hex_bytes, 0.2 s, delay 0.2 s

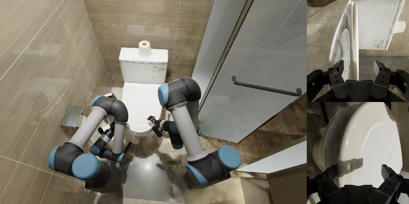R -12 1162 562, -57 69 45, -54 -72 43, 85. L -268 1174 579, 53 5 85, 3 -100 4, 60. Camera 1641, 0 84 55, 100 0 0

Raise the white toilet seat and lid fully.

8008008008008008000047BB7E487C7FD7FD7C74B4
